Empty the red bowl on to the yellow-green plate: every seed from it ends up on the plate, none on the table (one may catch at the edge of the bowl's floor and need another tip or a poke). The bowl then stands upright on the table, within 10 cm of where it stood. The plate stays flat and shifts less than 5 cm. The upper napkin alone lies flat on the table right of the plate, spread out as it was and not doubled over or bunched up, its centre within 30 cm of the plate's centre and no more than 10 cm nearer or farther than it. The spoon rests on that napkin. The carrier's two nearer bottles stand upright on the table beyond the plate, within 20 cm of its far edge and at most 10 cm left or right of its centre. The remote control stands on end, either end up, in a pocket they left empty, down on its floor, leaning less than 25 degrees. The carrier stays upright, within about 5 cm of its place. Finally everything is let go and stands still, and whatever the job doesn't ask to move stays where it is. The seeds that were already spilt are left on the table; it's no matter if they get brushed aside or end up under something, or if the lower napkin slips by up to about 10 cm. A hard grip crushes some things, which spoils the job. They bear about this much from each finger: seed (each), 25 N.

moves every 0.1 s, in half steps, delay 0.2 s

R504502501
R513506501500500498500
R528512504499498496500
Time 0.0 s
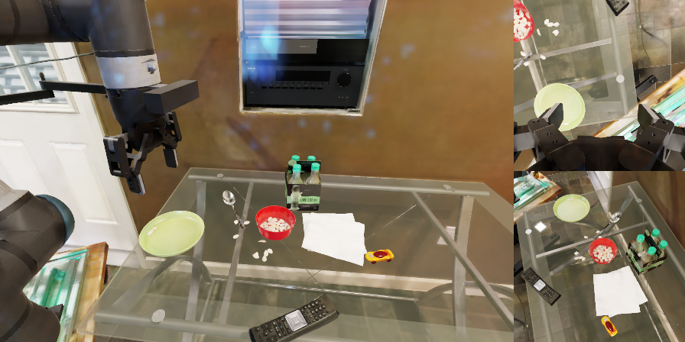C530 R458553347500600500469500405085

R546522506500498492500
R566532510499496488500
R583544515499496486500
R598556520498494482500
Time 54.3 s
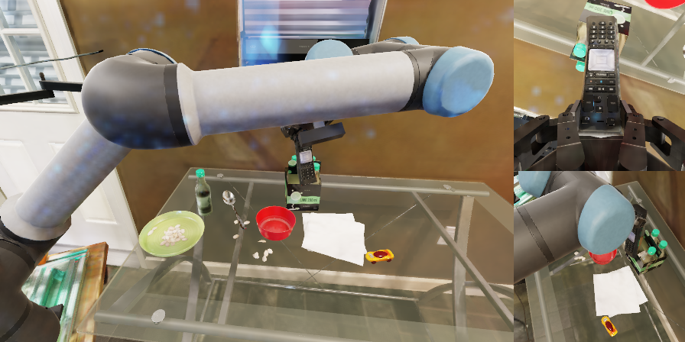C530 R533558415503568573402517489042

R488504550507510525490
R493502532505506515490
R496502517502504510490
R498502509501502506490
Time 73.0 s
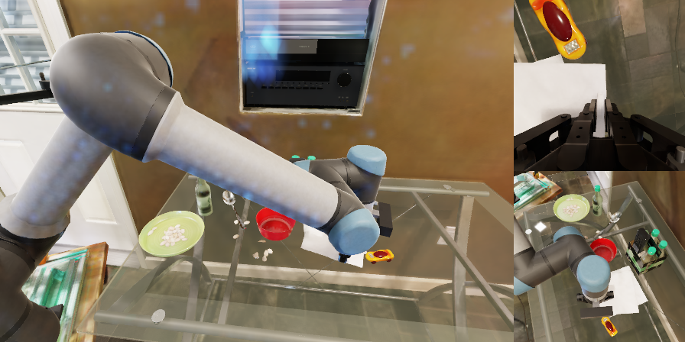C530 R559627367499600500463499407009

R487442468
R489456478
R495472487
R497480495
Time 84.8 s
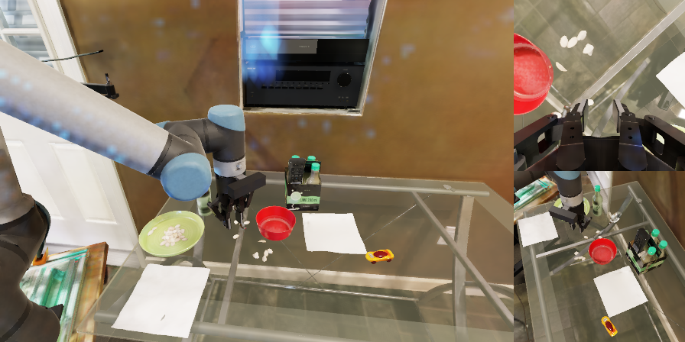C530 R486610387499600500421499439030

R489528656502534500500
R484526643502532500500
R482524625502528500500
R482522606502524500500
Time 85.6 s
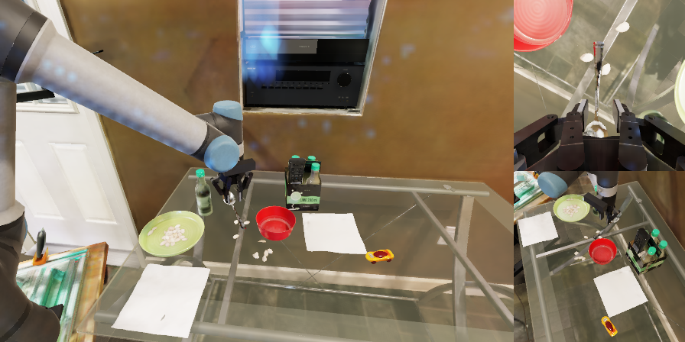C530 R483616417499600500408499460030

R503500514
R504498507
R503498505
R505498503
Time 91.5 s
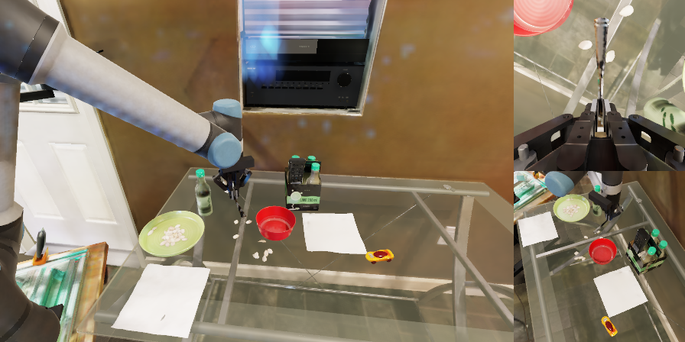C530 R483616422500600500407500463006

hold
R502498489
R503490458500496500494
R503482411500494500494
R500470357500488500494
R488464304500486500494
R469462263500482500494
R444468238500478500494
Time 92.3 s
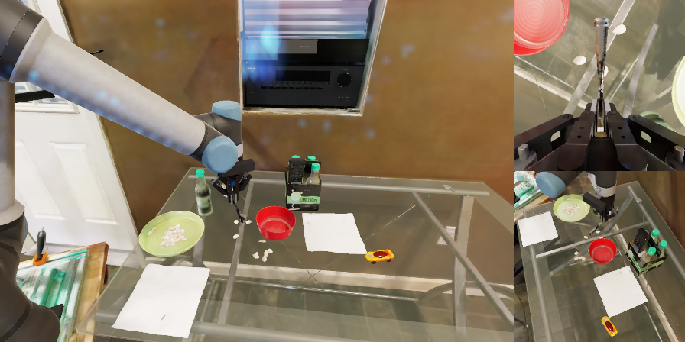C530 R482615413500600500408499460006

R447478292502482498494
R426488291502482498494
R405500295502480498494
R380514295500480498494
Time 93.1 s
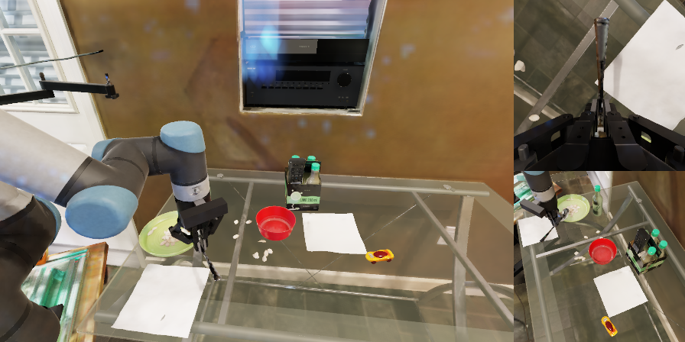C530 R465612360499600500416499446006

R410536425500488498494
R441526455500492498494
R468514474
R485506487
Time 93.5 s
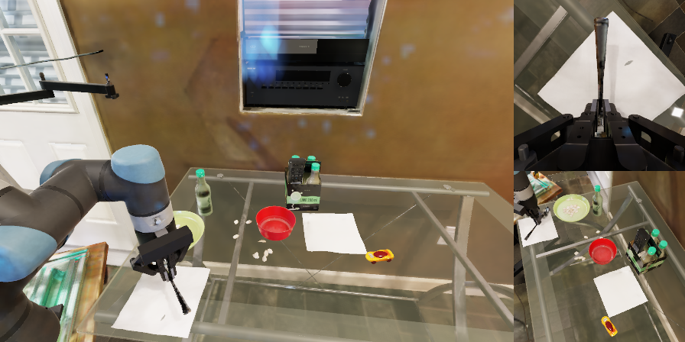C530 R449618345499600500421499439006

R494502493
R499500494
R501498496
hold
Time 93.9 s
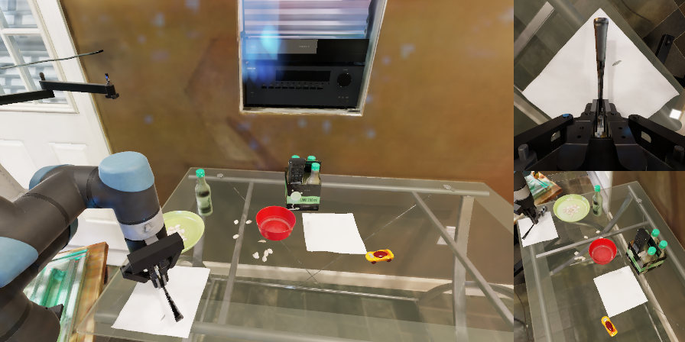C530 R447619344500600500421500438006

hold
hold
hold
hold
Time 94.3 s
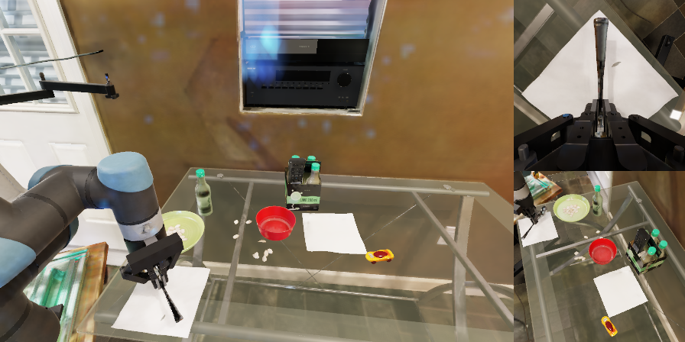C530 R447619343500600500421500438006

hold
R500512502
R500524502
R500532502
R498536500
R498536500
R498534500
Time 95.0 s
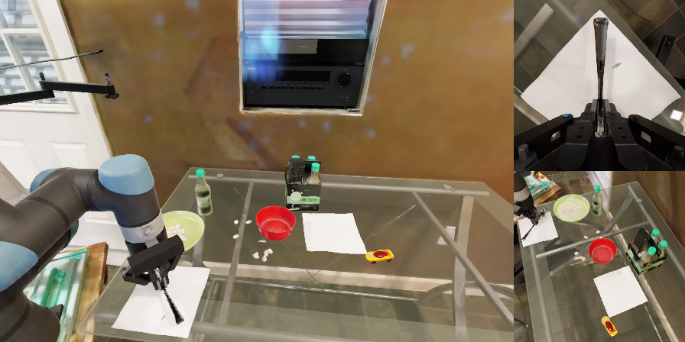C530 R447621343500600500421500439006

R498530500
R498524500
R498518500
R498514500
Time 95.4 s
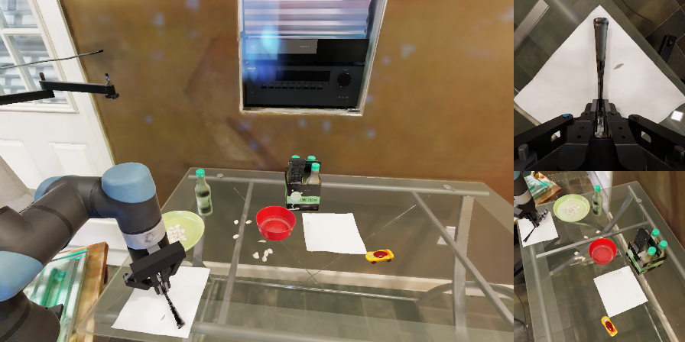C530 R447624343500600500421500439006

R498510500500500500520
R498508500500500500520
R498506500500500500520
R498504500500500502520
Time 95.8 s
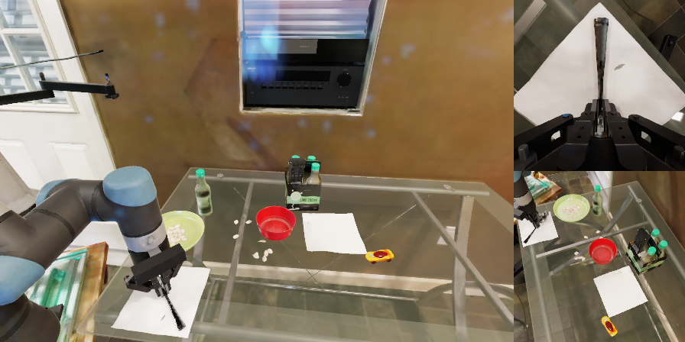C530 R447626343500600500421500439006

R498492500500500502515
R498480500
R500436502
R502394502
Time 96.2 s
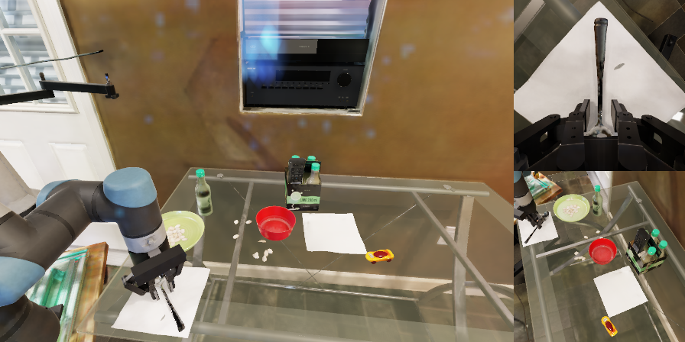C530 R447626343500600500421500439026

R516362515500516498517
R526342527500532498517
R535334539500548498517
R541330548500558498517
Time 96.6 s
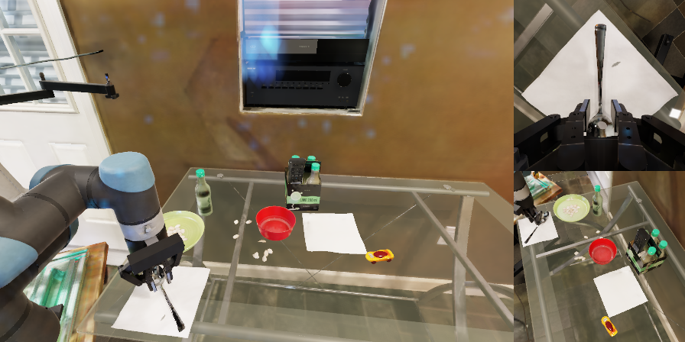C530 R447617343499600500420499440026

R533368540500546498509
R534368544500548500500
R536364545500550500500
R530392536502540500500
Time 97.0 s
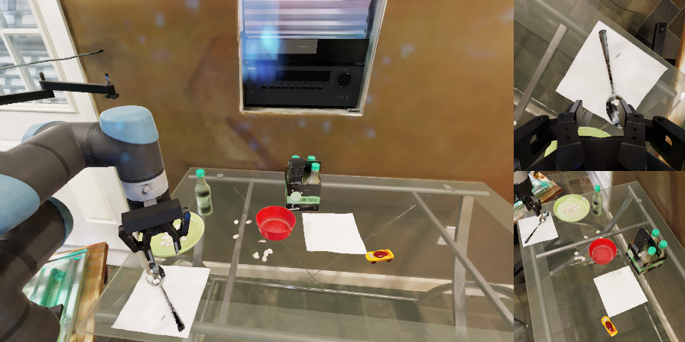C530 R452596349500600500408499460043

R522422526502530500500
R512452516502518498500
R506474509500508500500
R503486505
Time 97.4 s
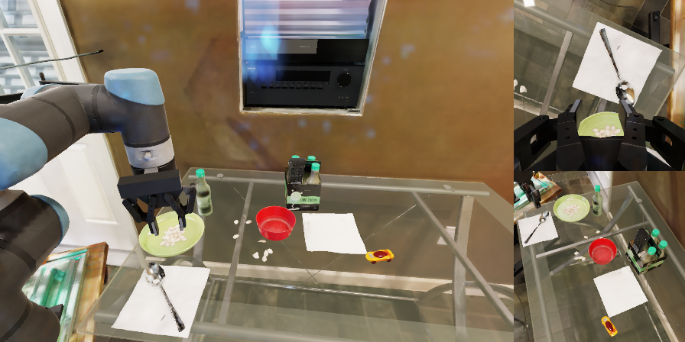C530 R455585352500600500404500474043

R501492504
R501496504
hold
hold
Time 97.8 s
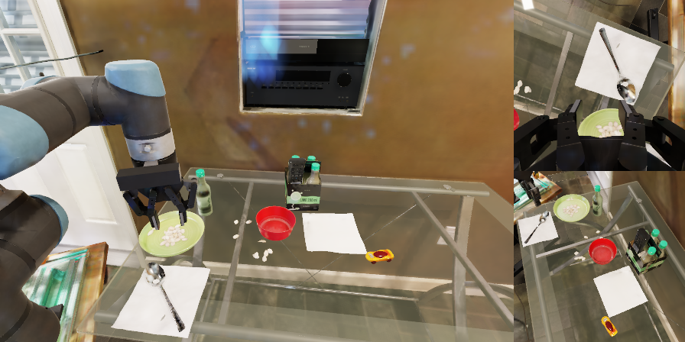C530 R456583353500600500403500476043

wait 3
R506498501
R520488508500502498500
R545472519
R575454533500504498500
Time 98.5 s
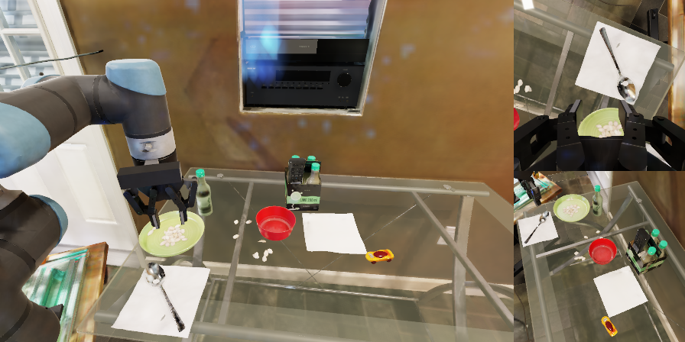C530 R456583353499600500403499476043

R607438551500506500500
R638426571500508500500
R665422593500510500500
R687424617500512500500
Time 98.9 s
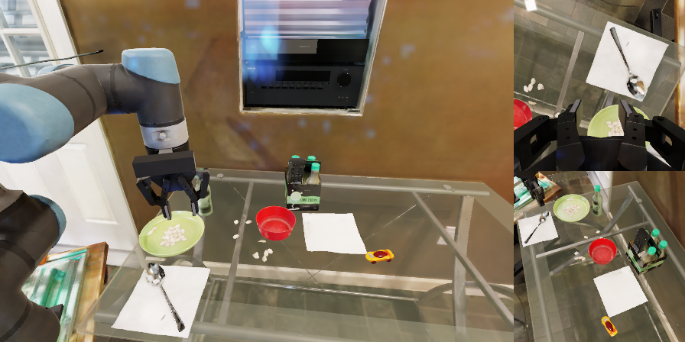C530 R464578357500600500403500477043

R702434641500514500500
R658454615500510500500
R662466633500510500500
R666482652500512500500
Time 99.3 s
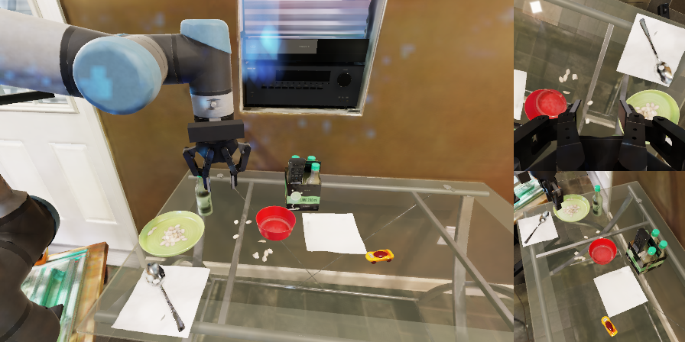C530 R488568371500600500402500482043

R676496679500512500500
R638502648500510500500
R636516665500510500500
R628532677500510500500
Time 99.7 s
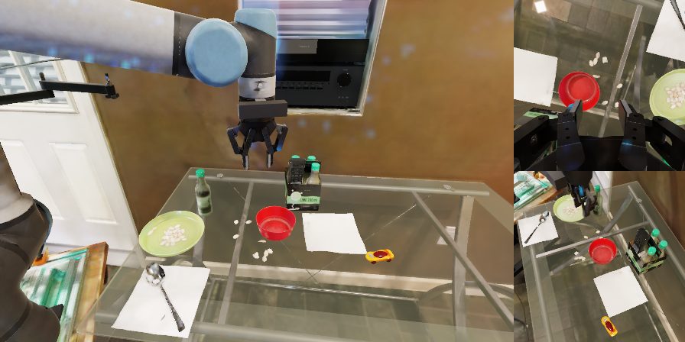C530 R508566389500600500401500487043

R626548696500512500500
R618564708500512500500
R602574705500512500500
R582578691500510500500
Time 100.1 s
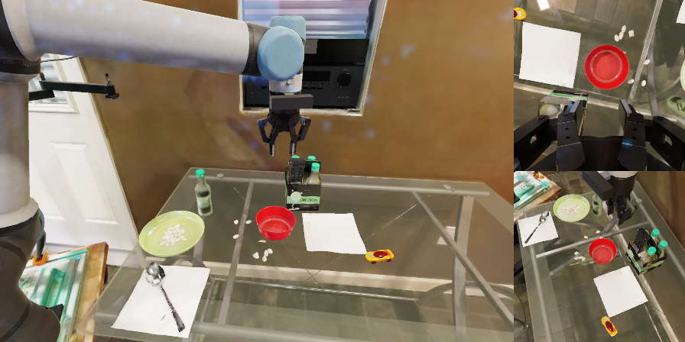C530 R523570410500600500400500491043

R563576669500510502500
R544568638500508502500
R528552600500506502500
R516536564
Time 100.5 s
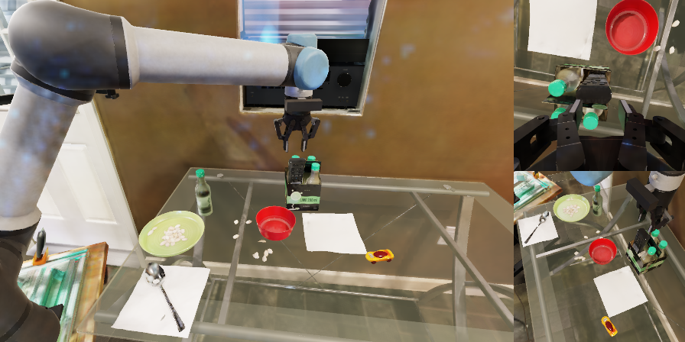C530 R532577430500600500400500495043

R508522537
R504512520
R502506510
R499502504
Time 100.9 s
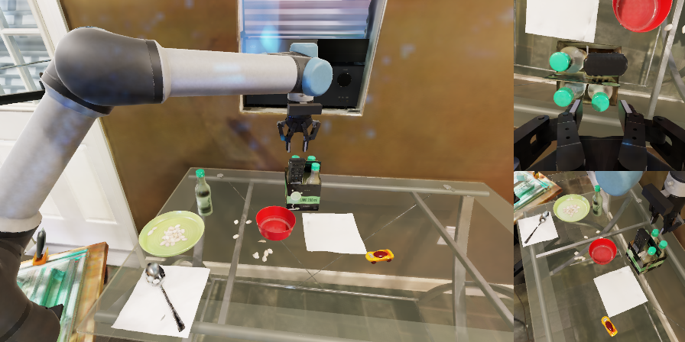C530 R535582440500600500400500497043

hold
hold
R499498496
R499498496
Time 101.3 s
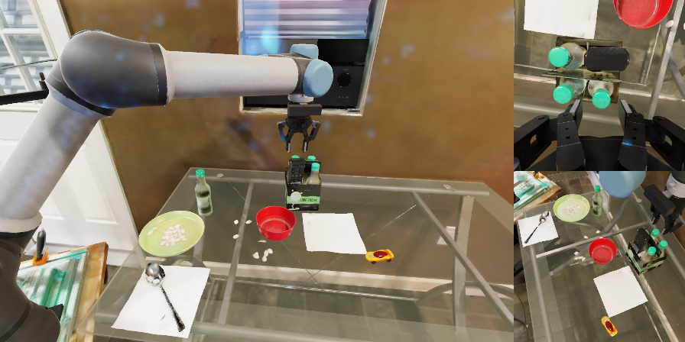C530 R535583441499600500400499497043

R499498496
R499498496
R502496498
R502496498
R502496498
R502496498
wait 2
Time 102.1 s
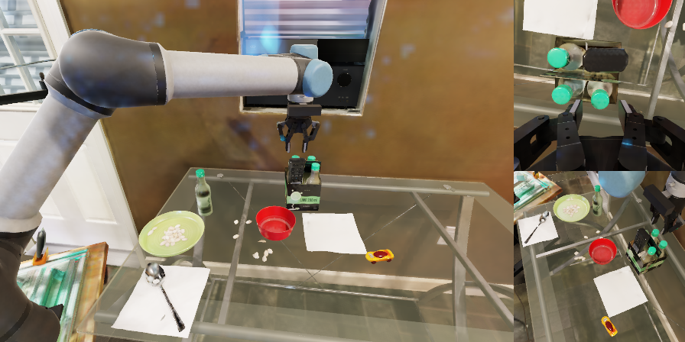C530 R535583441499600500400499497043

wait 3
R500514502500504500500
R500526502500508500500
R500538502500512500500
R498538500500512500500
